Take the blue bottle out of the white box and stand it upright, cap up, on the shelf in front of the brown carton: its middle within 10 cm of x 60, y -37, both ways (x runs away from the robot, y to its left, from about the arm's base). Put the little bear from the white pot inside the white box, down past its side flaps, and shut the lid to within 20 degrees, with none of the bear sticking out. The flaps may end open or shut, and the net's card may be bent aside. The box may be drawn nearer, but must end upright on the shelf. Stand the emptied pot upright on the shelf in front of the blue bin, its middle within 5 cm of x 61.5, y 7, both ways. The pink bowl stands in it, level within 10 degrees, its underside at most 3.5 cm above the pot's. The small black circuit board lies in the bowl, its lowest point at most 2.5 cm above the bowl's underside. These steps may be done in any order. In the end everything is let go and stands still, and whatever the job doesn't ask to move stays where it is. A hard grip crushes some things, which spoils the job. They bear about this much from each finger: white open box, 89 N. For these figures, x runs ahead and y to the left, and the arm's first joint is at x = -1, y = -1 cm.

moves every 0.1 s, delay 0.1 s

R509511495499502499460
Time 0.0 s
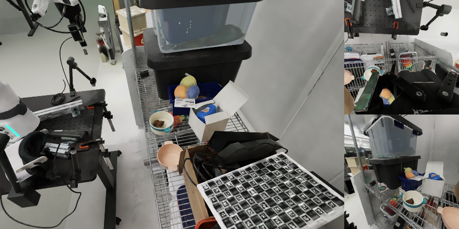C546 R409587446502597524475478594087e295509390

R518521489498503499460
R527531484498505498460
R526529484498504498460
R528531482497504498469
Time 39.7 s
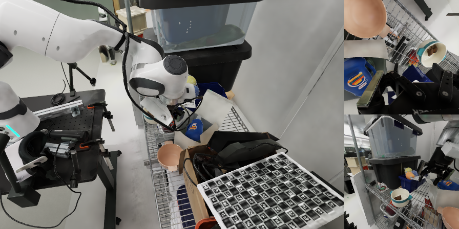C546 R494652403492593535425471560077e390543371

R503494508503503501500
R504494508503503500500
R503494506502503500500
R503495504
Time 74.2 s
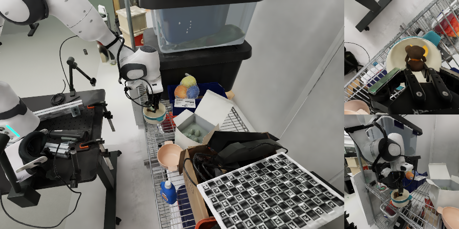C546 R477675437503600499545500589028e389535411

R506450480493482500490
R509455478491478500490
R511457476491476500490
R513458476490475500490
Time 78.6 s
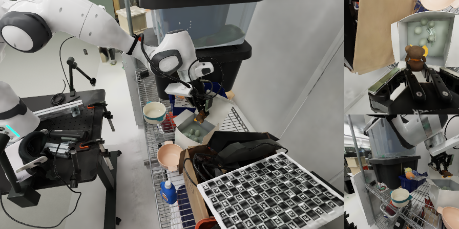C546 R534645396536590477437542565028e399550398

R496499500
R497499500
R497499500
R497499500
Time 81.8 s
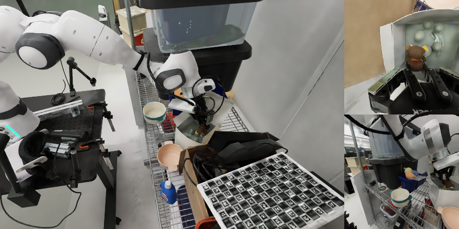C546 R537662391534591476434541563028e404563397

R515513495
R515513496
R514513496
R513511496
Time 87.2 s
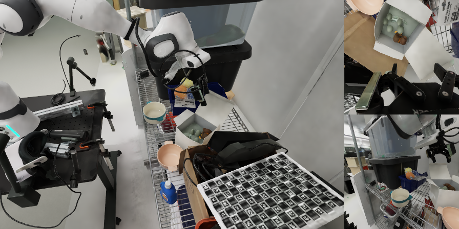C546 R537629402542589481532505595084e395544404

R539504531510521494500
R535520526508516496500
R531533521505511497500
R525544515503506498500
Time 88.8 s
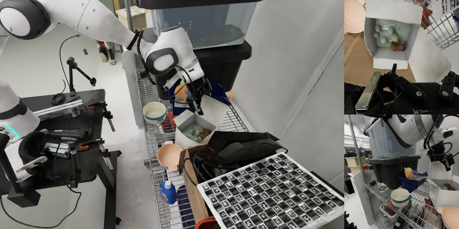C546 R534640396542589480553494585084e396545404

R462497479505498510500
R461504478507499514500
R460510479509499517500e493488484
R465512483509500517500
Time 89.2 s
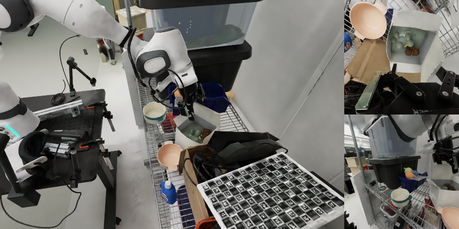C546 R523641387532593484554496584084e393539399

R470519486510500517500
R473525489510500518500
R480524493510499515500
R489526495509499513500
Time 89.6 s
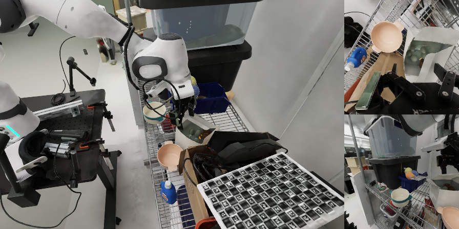C546 R512647381515598490556500583084e392538395

R498526498508499510500
R504527501507499508500
R508525503506499507500
R510522504506499505500
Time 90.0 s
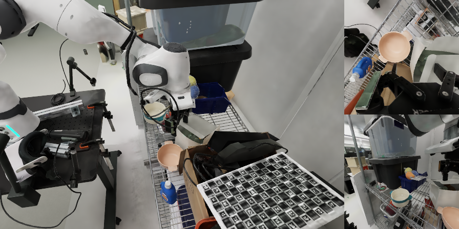C546 R507653379506600494556502583084e394541392

R511518504505499504500
R511515504505499503500
R511514504505499503500
R511512505505499502500
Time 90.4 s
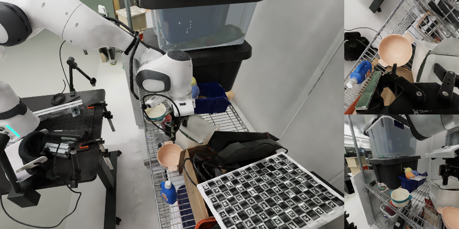C546 R507657378502600496557502582084e396544391

R511511505504499502500
R511512505504499502500
R511509505504499502500
R511507505504499501500
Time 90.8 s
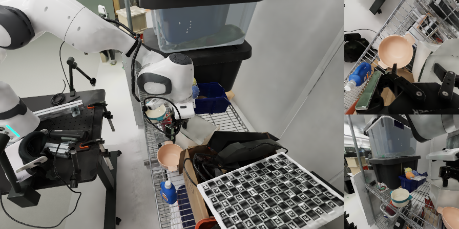C546 R507659378501600496557503582084e397546391

R511505506504499501500
R511504506504499501500
R511504506504498501500
R511504506504498500500
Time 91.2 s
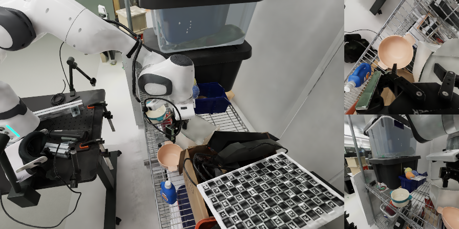C546 R506660378499600497557503582084e397547391

R513502504503499499500
R513501503
R512501503
R512501503
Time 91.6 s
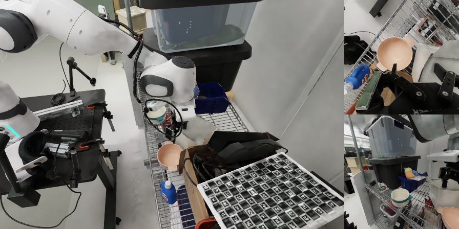C546 R506660379499600499556502583084e397548391

R512501503
R507484497501500498460
R502468492501500498460
R491465480502502498460
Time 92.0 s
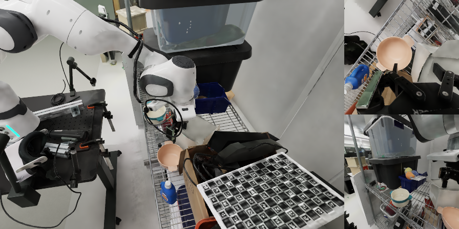C546 R507659379499600500556501583070e397546390

R480466470502503497460
R477470472502503497465
R472480472503504496474
R471489473503505495484
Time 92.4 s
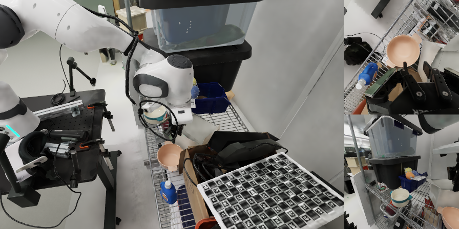C546 R501654369499600502559499581032e394542387

R471495474503505494494
R474507476503505494500
R479513480502504494500
R485515485501504494500
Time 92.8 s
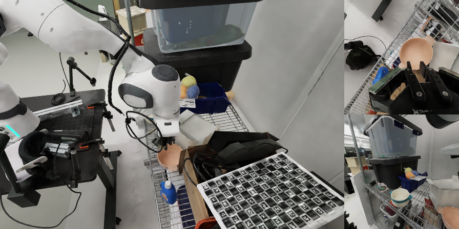C546 R493658361500600505563496577025e390537383

R492510491501502494500
R498507496501502495500
R503504497500501495500
R506504497500501495500
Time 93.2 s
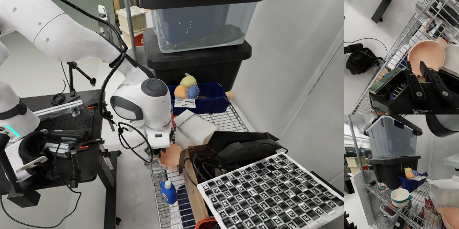C546 R488665359501600507565495576025e389537381

R508504497500501495500
R509504496500501495500
R510503496500500495500
R510502495499500495500
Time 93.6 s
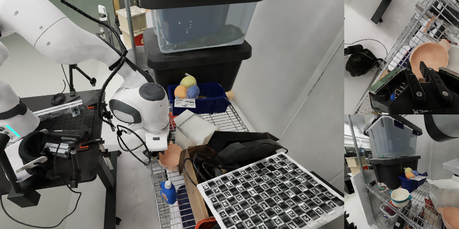C546 R487668359501600507565494575025e390538381

R510502495499500495500
R510502495499501495500
R511500496499500495500
R511497496500500495500
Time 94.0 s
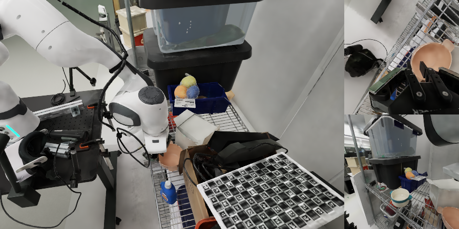C546 R486670358501600507565494575025e390539380

R512495497500500495500
R512493497500500495500
R512493497499500495500
R512493497499501495500
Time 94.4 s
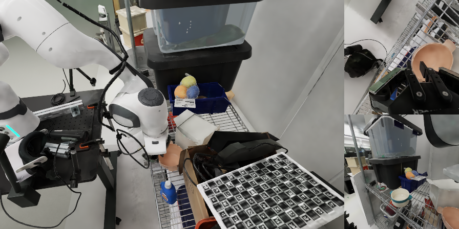C546 R487671358502600507565493575025e391539380

R510494498499501496500
R506495499
R503496499
R501497500
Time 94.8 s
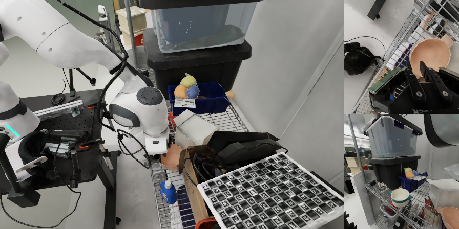C546 R489670357506600506566491575025e391539380

R500497500
R499497500
R499498500
R499498500
hold
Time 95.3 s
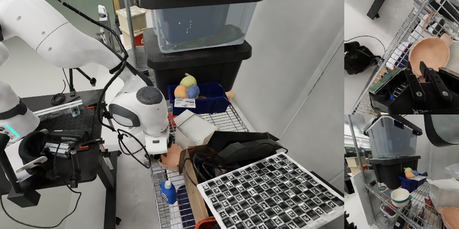C546 R490669357506600506566491575025e390539380

hold
hold
R498500501
R498500501
R498500501
R498500501
R498500501
R498500500
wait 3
R499511500
R499520500
R500526501
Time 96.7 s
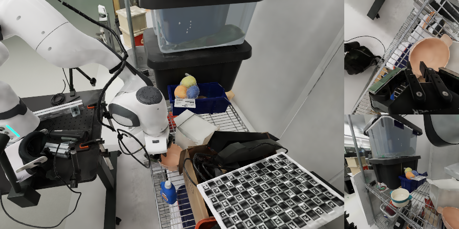C546 R488670358505600506566492575025e391539380

R503529500
R507528499
R510526497
R511523497
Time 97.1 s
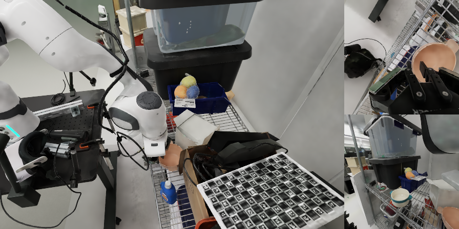C546 R486676358503600507566493575025e392541380

R513520496499500497500
R513517496499499497500
R514516496499499497500
R514517496499499497500
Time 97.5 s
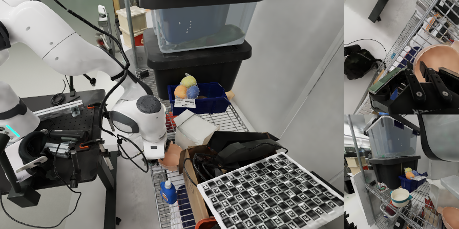C546 R486679358503600507566493575025e393543380

R515517496499500497500
R515515496500500497500
R515513497500500497500
R515511497499500497500
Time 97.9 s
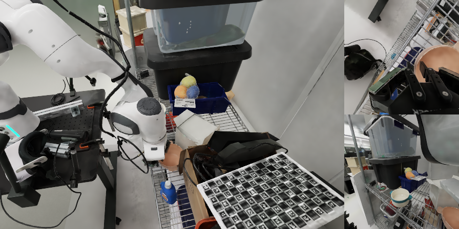C546 R486680358503600507566493575025e393544379

R514510496499500497500
R514509496499500497474
R514510496499500497474
R512509497500500497477
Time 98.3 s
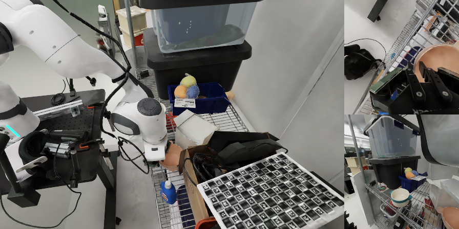C546 R487681358504600507566492575012e394545379

R509508498500499498487
R505505500
R502505500
R500505501
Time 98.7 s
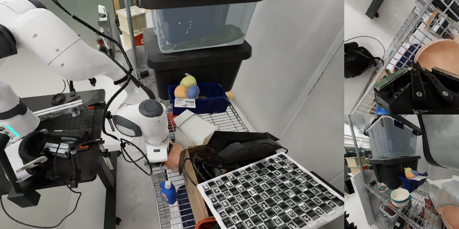C546 R489682357506600506565492575003e394546379

R500505501
R500505501
R499505501
R499505501
R499505501
R499505501
R499505501
R499505501
R499505501
R499505501
R499505501
R499505501
R491490500
R483475500
R473463509
R464451518
R459448529
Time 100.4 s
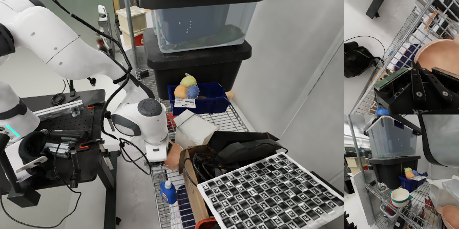C546 R487678358506600506565491576003e392542380

R457450538
R457456542
R460464546
R463470548
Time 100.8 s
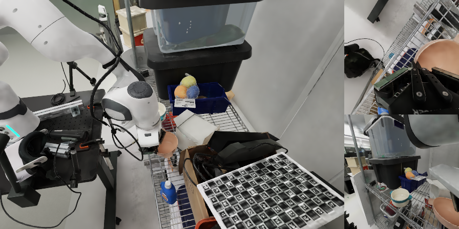C546 R480668368506600507563491577003e386532384

R466474547500503500497
R470478548499503500497
R474480548499503500497
R476482548
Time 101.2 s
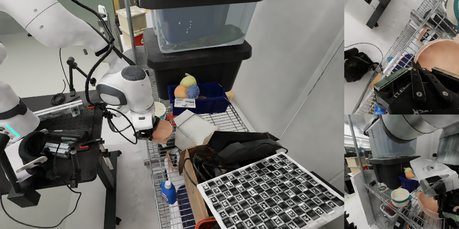C546 R475665382506600507564491577003e381526390

R478484548
R479486548
R480487544
R481489544
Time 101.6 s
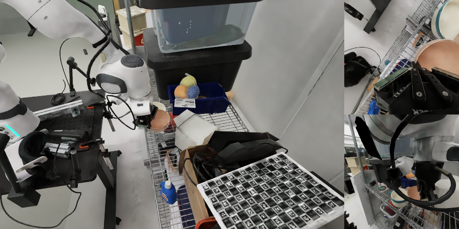C546 R472664398506600508564490576003e379523395

R482490544
R484491538
R485493537
R486494533
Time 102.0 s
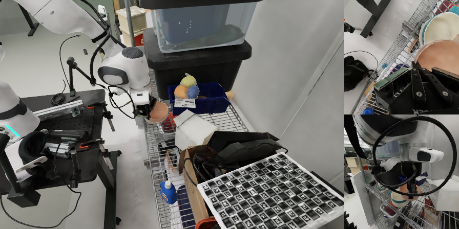C546 R470664411506600508564490576003e379523400

R487494529
R488495523
R489495518
R490495514
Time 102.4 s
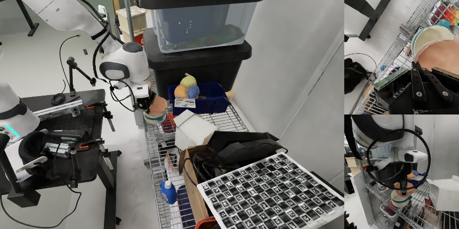C546 R469664420506600508564490576003e378523403

R491496511
R492496509
R492497508
R493497506
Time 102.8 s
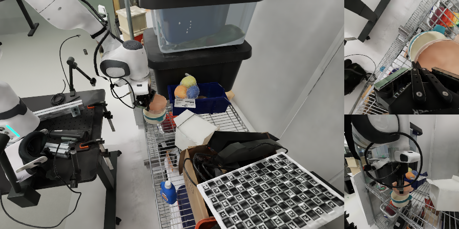C546 R468665424506600508564490576003e378523405

R493497506
R493497506
R493497506
R494497504
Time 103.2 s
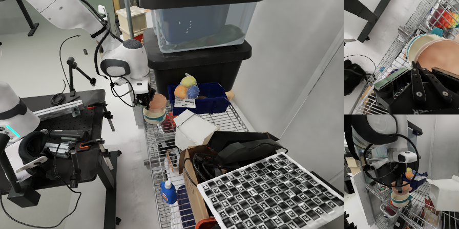C546 R468665426506600508565490576003e378523406

R494497501
R494496499
R495496498
R495496498
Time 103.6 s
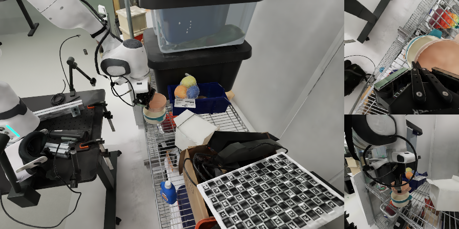C546 R468665427506600507565491576003e378523406

R495496499
R495496499
R495495499
R496494499
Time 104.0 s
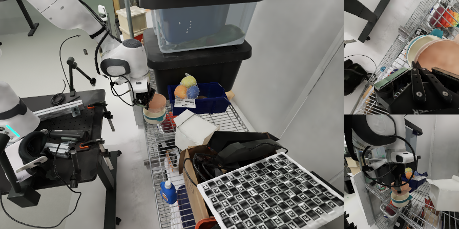C546 R467665427506600506565492575003e378523406

R497495499
R498496499
hold
hold
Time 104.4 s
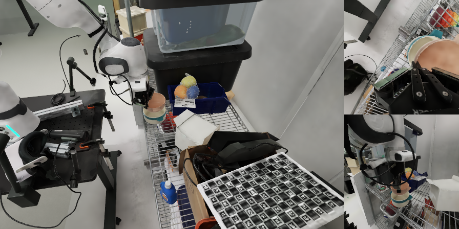C546 R466664427506600506565491575003e377522406

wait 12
R501511500
R501519500
R501520500
R503522501
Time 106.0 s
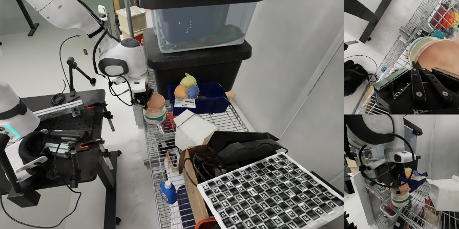C546 R465667426505600506566492575003e378523406

R506520501
R507516501
R508514501
R508512501
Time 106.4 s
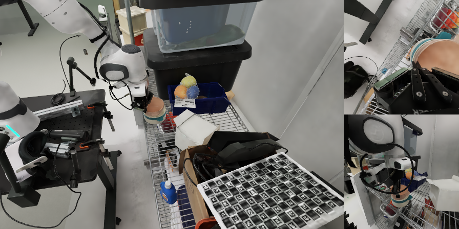C546 R465671426505600506566492575003e381525406

R507512501
R506513501
R506513501
R505514501
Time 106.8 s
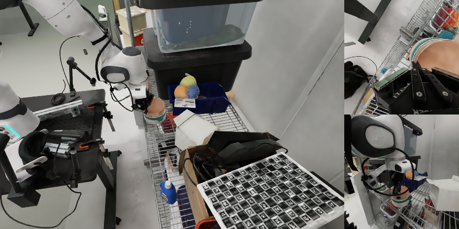C546 R465674426505600506566492575003e382526406

R504512501
R504509501
R503508501
R503508501
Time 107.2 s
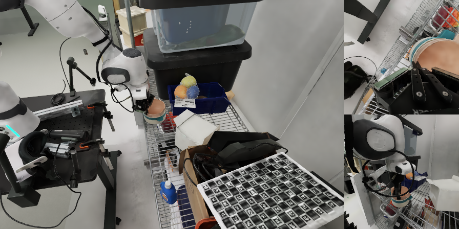C546 R466675426505600506566492575003e383527406

R503508501500499499516
R503508501500499499516
R503506501500499500515
R504503500500499499506
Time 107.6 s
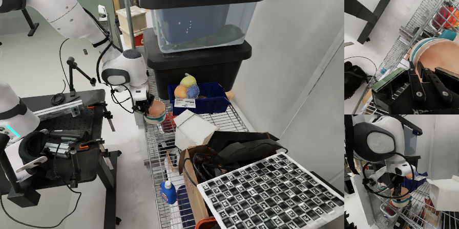C546 R465677427505600506566492575019e384528407

R504499500
R503497499
R501497499
R499497499
